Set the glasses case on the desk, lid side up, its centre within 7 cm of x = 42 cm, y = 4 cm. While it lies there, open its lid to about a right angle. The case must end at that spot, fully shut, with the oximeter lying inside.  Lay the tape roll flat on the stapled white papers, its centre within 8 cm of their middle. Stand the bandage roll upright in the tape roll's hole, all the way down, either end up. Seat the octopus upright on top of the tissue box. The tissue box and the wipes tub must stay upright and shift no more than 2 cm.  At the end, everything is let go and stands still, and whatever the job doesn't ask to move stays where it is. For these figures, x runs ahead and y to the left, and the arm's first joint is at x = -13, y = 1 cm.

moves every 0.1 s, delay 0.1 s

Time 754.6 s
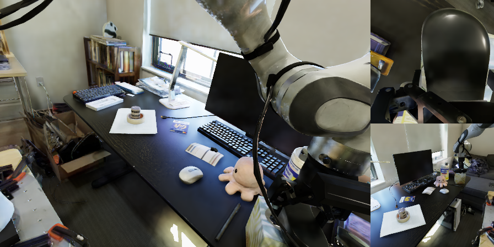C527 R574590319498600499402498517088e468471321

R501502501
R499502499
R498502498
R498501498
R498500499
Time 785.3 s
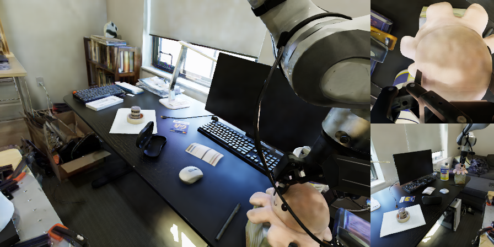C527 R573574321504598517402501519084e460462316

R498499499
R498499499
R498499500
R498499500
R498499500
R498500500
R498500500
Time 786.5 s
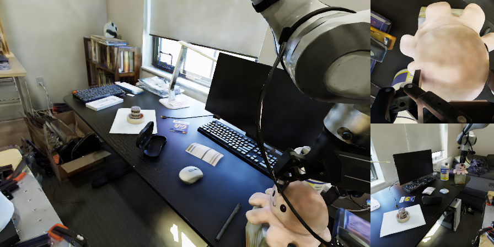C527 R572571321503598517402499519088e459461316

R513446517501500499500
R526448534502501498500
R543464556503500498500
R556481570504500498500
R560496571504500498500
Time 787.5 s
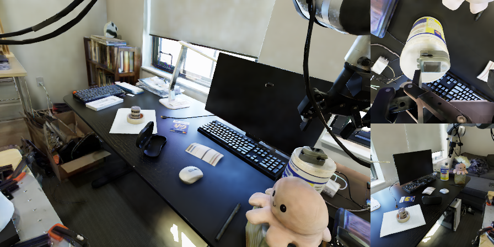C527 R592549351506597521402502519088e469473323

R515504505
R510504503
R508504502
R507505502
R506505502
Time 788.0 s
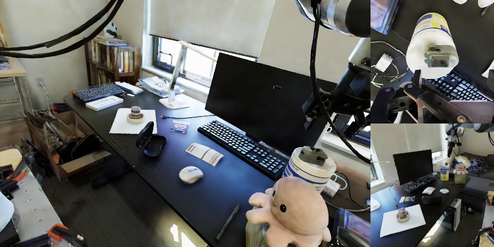C527 R596549352507597522402502520088e472477324

R504505502
R502502502
R501500502
R500498502
R499498502
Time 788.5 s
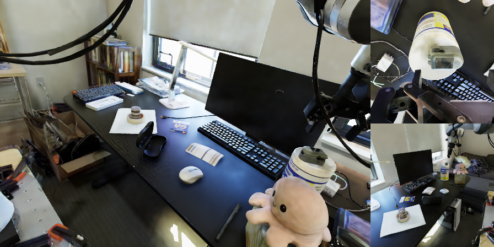C527 R597551352507597523402502520088e474480323

R498499501
hold
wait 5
R499509501500499500494
R500519503500499500494
R502531505500499500495
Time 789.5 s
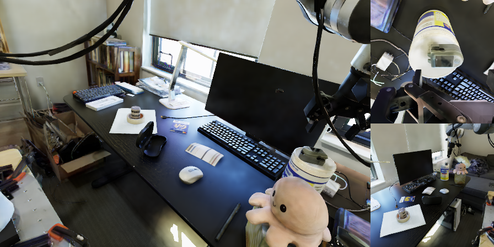C527 R597551353506597524402501520085e474480323

R505541507
R508542508
R509539508
R508531508500500497500
R508525507500500497500
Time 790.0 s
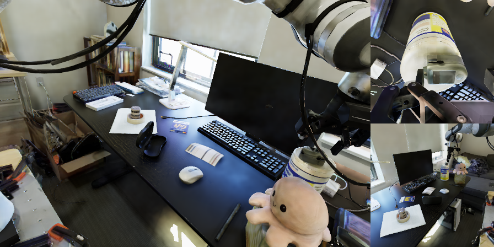C527 R597564355504597524402499520082e476484324

R507515505500499497500
R507509503499499496500
R507504502499499496500
R507502502499499496500
R506502501499499497500
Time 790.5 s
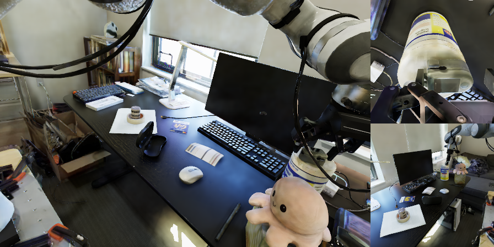C527 R597568356504597524402499520082e477486325

R506502501499499497500
R505503500
R503503499
R502503499
R501502498
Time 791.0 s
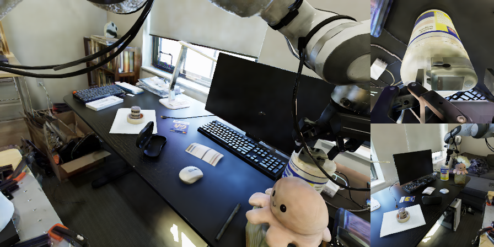C527 R598569357506597524402501520082e477486325

hold
hold
hold
hold
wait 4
R500498500500501500460
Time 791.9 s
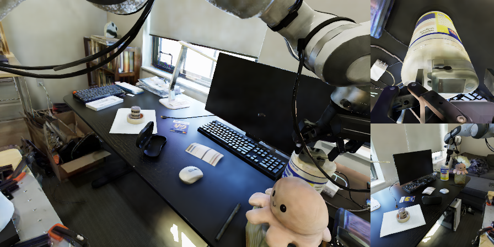C527 R599569356506597523402502519082e477486325

R500497500500501500460
R500497500501501500460
R500497501501501500460
R499497501501501500460
R499497501501501500460
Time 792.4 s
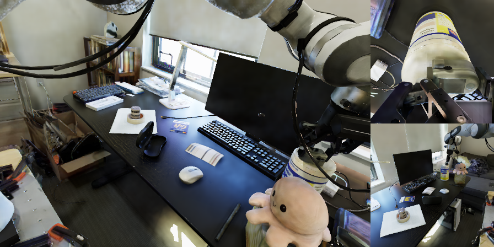C527 R599569356506597523402502519059e477486325

R499486501501501500460
R499475501
R488461507501496500490
R476452513500492501490
R449470526500483502490
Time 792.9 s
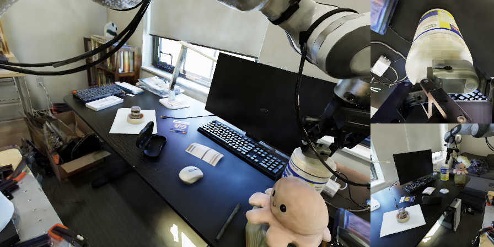C527 R599563357508597524402504518059e475483326

R426493537500475503490
R408514544500469504490
R401525546499467502490
R399527544499466501490
R398526542499466500490
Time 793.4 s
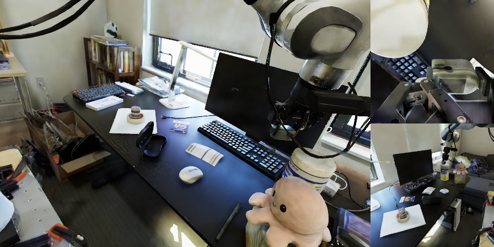C527 R578563373498597525401502487059e466470328

R399523540500466500490
R401522538500466499490
R403521537500466499490
R405521537500466498490
R407521538500466498490
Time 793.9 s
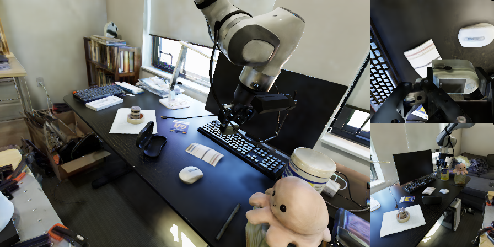C527 R544574391487597522415500447059e454460332

R409521539500466498490
R411521539500466498490
R413521539501467498490
R416521538501467498490
R419522537501467499490
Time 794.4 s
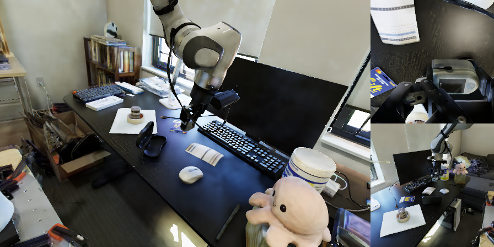C527 R511584409479597515444501417059e447456336

R433527530501469499490
R446533524501472499490
R467534514501478499490
R483533508501484499490
R495522504501490500490
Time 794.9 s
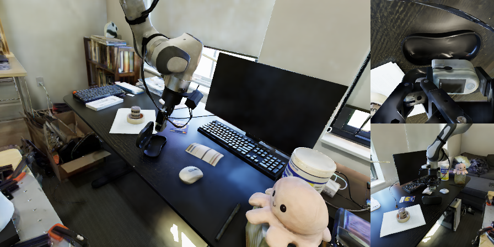C527 R488595419476597506476500403059e445457342

R500512503502495500490
R502503504502497500490
R503499505
R503498504
R503498504
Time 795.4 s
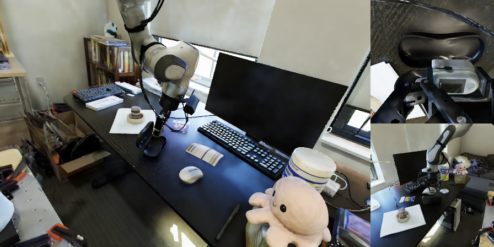C527 R487600419476597505482501402059e447459344

R502498504
R502498504
R501499503
hold
hold
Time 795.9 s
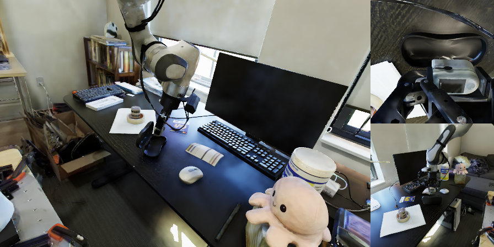C527 R487599420477597506483502402059e447459344

hold
hold
hold
hold
hold
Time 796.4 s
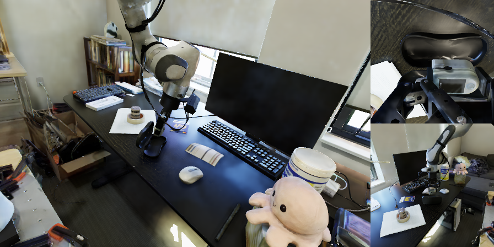C527 R487599420476597506483502402059e448460344

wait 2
R498508500
R497517501
R495530503
R494540505
R494542506
R494539507
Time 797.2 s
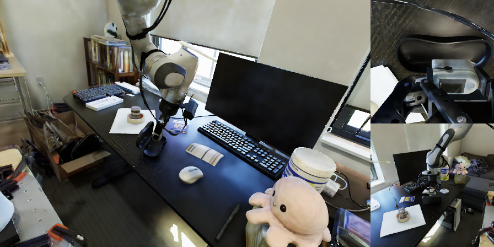C527 R486606420475597506484502401059e451463345

R496532506
R497526505
R499522504499502498490
R500519503499503498490
R501514502498503498490
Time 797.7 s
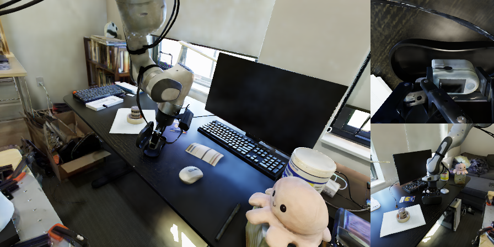C527 R483617421474596507484503401059e455469349

R502509501498503498490
R503505500498502497490
R503502500499502497490
R503502500499502497490
R502502499498503498490
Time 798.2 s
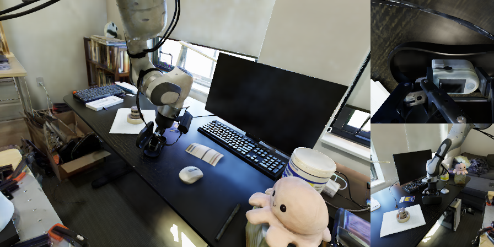C527 R483620422474596507484503401059e456471350

R501501499498502498490
hold
hold
hold
hold
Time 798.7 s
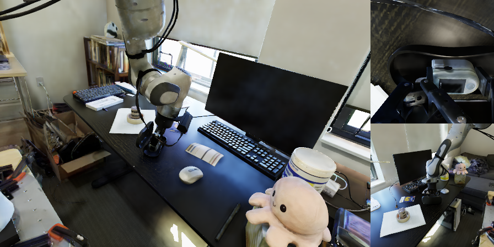C527 R483620422476597506482501402059e455471351

hold
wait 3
R500498499500500500514
R500497499500500500514
R500497498500500500514
R499498498500500500508
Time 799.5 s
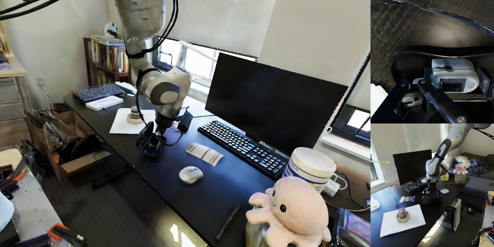C527 R484620422477597506482502402069e455471351

R499499498
R498500497
R500490496
R503480496
R502456496498500496500
R500435495496501491500
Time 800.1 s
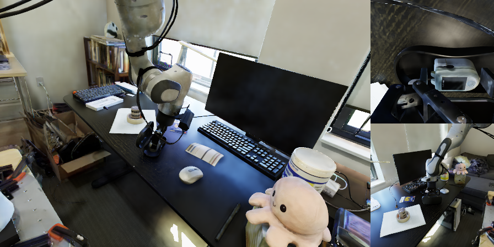C527 R485617423478597507482503402073e453468351

R481425498494501484500
R460423500493501478500
R440448501494500483460
R430474501496500490460
R443494497498501496460
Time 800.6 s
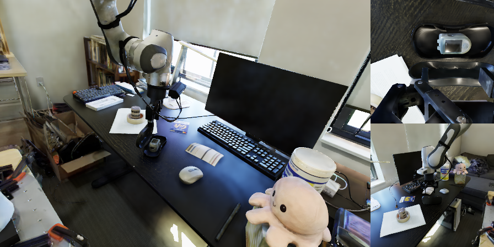C527 R477594427497600501482501402065e436455347

R462506495499501498460
R483508495500501499460
R495506497500501500461
R500503498501501500472
R501501500501500500482
